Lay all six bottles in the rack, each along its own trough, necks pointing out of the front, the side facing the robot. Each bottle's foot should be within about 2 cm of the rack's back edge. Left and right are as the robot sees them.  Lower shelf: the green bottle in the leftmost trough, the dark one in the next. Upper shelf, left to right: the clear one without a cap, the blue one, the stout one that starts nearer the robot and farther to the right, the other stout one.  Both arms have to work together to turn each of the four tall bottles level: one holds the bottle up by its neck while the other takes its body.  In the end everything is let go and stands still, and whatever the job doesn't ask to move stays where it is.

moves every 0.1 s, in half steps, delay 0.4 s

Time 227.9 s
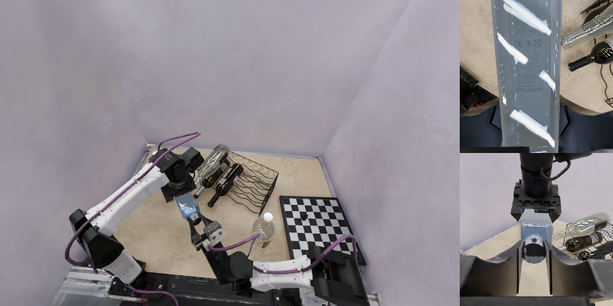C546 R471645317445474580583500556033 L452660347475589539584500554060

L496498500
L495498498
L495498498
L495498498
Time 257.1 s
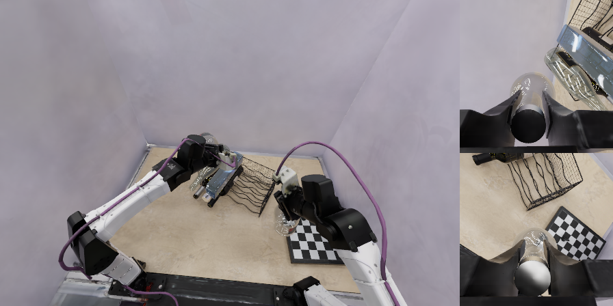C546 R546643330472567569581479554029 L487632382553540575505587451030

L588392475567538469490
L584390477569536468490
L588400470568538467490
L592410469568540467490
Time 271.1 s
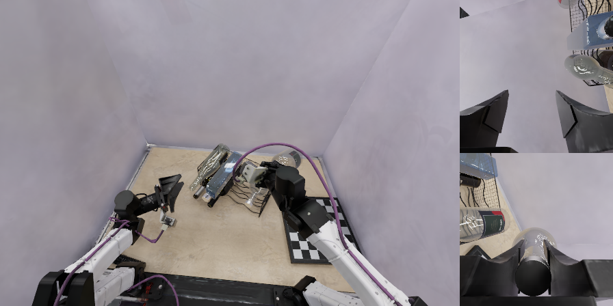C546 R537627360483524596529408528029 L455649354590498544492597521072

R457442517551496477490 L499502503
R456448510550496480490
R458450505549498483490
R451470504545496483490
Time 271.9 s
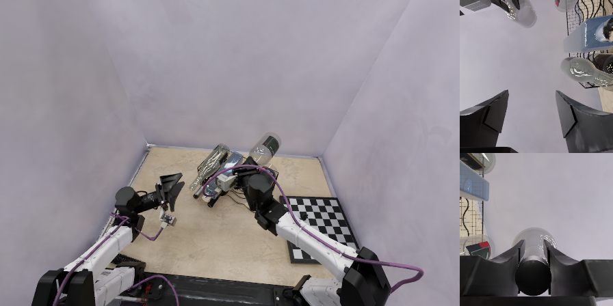C546 R517637371475507597498400507029 L456649355591500542492598517072

R464476491540494491490
R465484488539494492490
R469490486537494493490
R478472486537496498490
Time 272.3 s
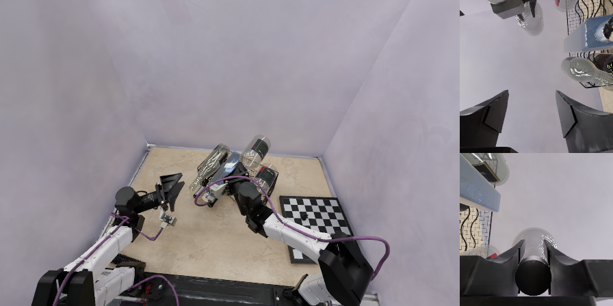C546 R509648373471505595488401502029 L456649356591500542492598517072

R487476486534498501490
R496476487533498504490
R503482488534500506490
R503492488531500505490
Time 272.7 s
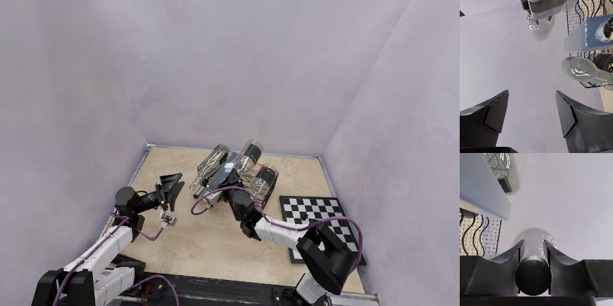C546 R504658373468504595482402498029 L456649355591500542492598518072

R502496490527500505490
R503492492525500506490
R505484491524500508490
R505478491523500511490
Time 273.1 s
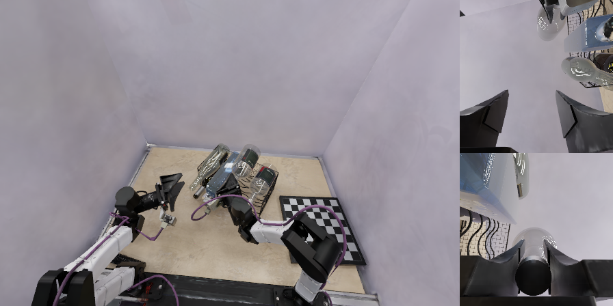C546 R503667373467502594481402496029 L456649356591500542492598518072

R505476493522500514490
R504476494521500516490
R504466494520500514490
R506464495519500515490
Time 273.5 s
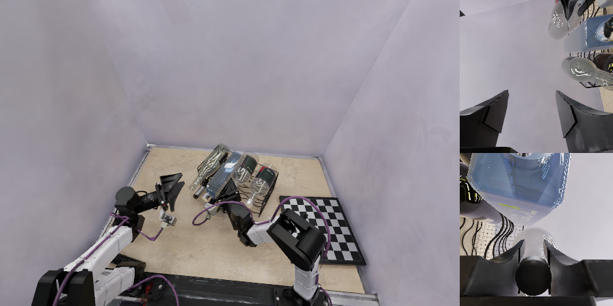C546 R503678373467504594480402497029 L456649355591500542492598518072

R506464495519500515490
R505470496516500514490
R505476496513498514490
R503482496508498512490
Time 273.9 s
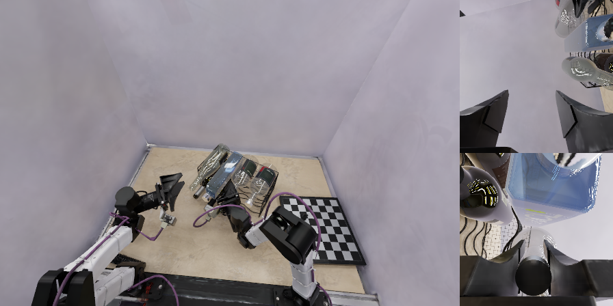C546 R503682373467503594483401497029 L456649355591500542492598518072

R503488496505498511490
R500492496503496510490
R500498496500496509490
R500498496499496507490
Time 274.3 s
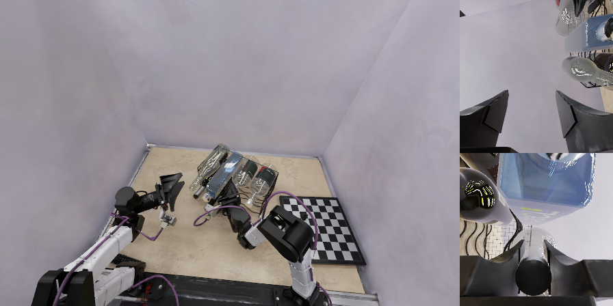C546 R503682373468499595489401496029 L456649355591500542492598518072

R497500495498496505490
R497502495
R497502495
R500502496
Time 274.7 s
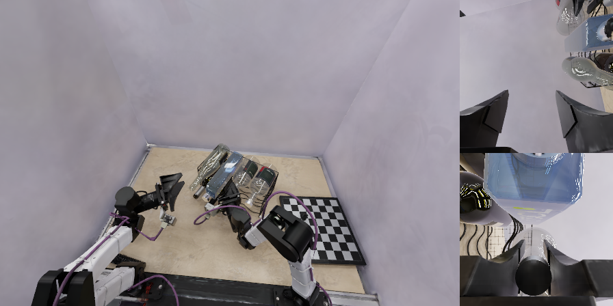C546 R503682373469498595495400496029 L456649355591500542492598518072

R500502496
R500504496
R497504495
R497504495
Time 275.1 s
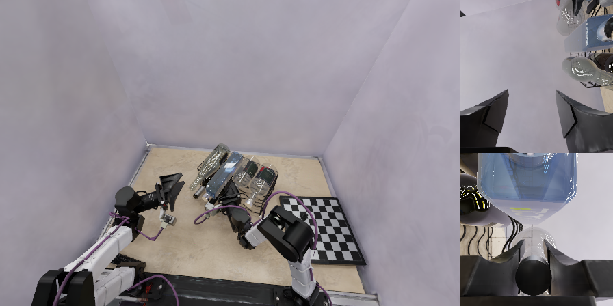C546 R503681373469497595497400496029 L456649355591500542492598518072

R498504496
R501504497
hold
R499504498
hold
R500504500
R500504500
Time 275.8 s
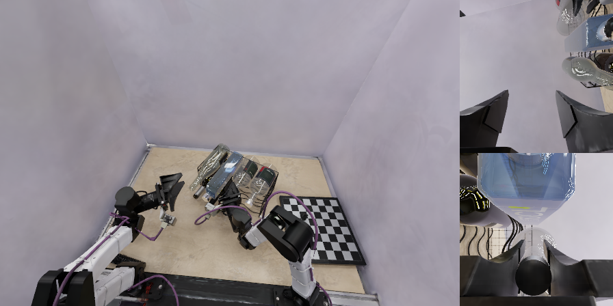C546 R504681373468497595497400496029 L456649355591500542492598518072

R503506501497504499490
R503506501
R504508503497508499490
R504510503497508499490
R504510503497510499490
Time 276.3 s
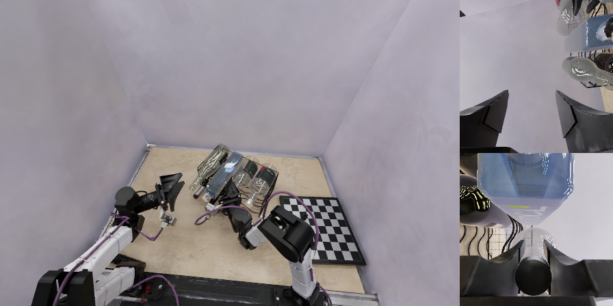C546 R504681373467497594498400496029 L456649355591500542492598518072

R504510505497512499490
R504510505497510499490
R504510505497510499490
R504510505497510499527
R504510505497510499527
R504510505499510498525
R500512504498506496500
R499516503
R496520502
R496522500496496495500
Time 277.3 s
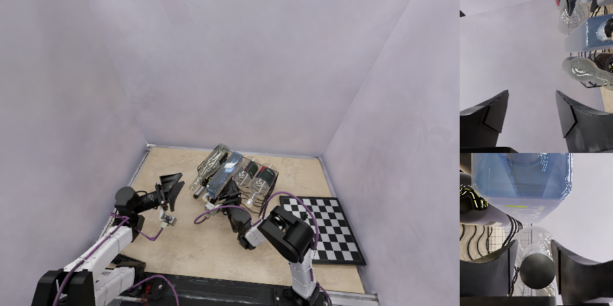C546 R504680373470496595498400495053 L456649355591500542492598518072

R494520501496496497500
R495510498
R496506500
hold
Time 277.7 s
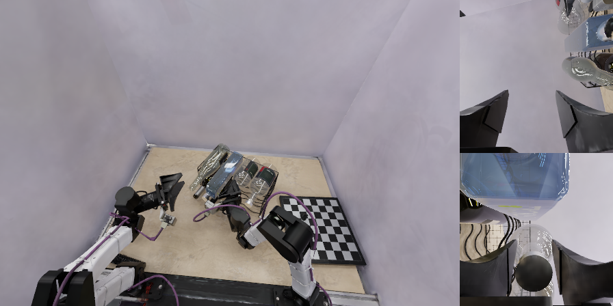C546 R505680373473496596498400495055 L456649355591500542492598518072

R498500492
R501500484
R505500464
R509500445
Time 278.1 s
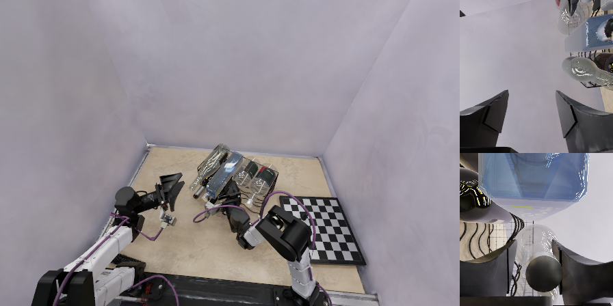C546 R505682373473497596497400496055 L456649355591500542492598518072

R513494427500500500517
R516480419502502504517
R515466412503506505512
R512454410506508508500
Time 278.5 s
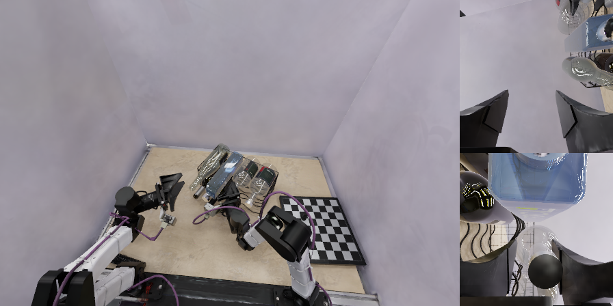C546 R504683371471498596496400497055 L456649355591500542492598518072

R515456435506508508500
R514454438505510506500
R518454442504512505500
R517458445502512504500
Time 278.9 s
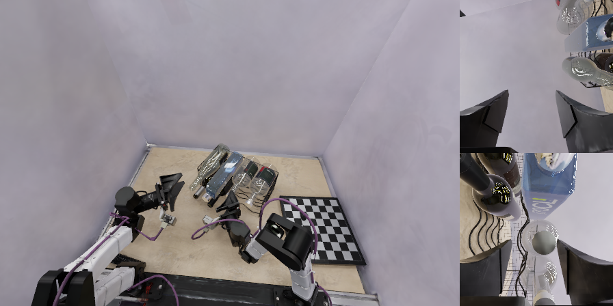C546 R503685360468501595493400499071 L456649355591500542492598518072

R510450439501508502500
R512446443499510498500
R514450451497510495500
R514458460496510493500
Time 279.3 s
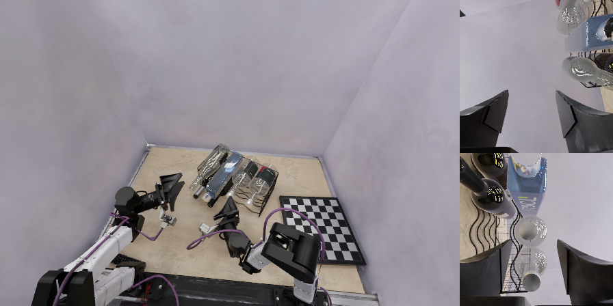C546 R500678349468497595497400496071 L456649355591500542492598518072

R517480480496510491500
R517496494496510491500
R513502500496508493500
R511498499498506496500
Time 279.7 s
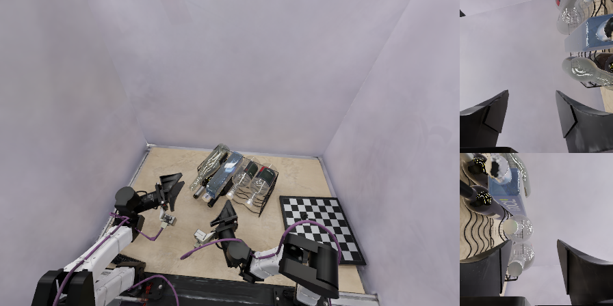C546 R498669339468494595501400494071 L456649355591500542492598518072

R509494500
R509492500
R506492499
R506490499
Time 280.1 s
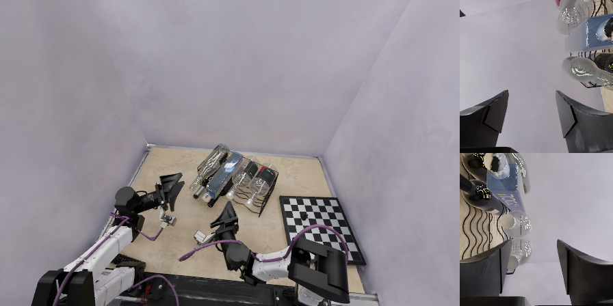C546 R499668338470496595498400496071 L456649355591500542492598518072

R502494499
hold
hold
hold
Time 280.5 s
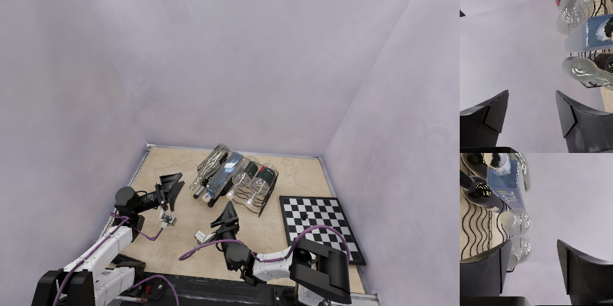C546 R500668338472497596497400496071 L456649355591500542492598518072

hold
hold
hold
hold
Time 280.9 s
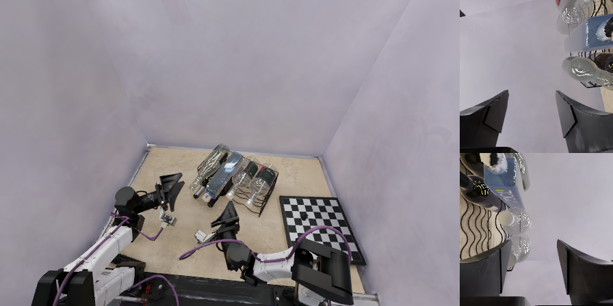C546 R500667338472497596497400496071 L456649355591500542492598518072

hold
hold
hold
hold
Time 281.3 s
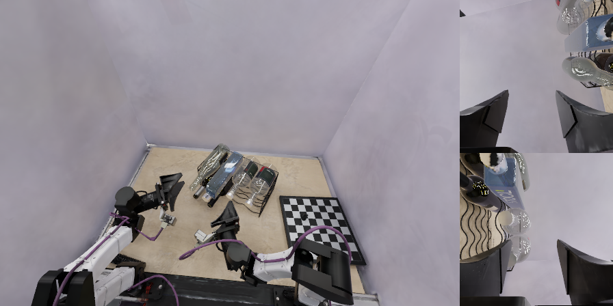C546 R500667338472497596497400496071 L456649355591500542492598518072

hold
hold
hold
hold
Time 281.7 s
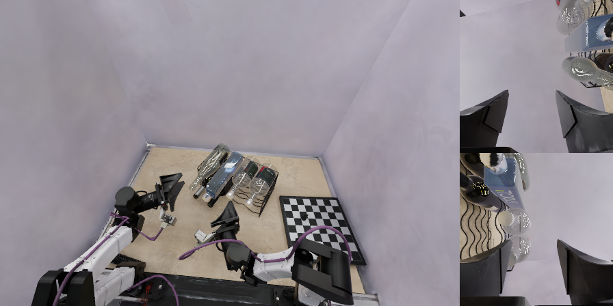C546 R500667338472497596497400496071 L456649355591500542492598518072

done
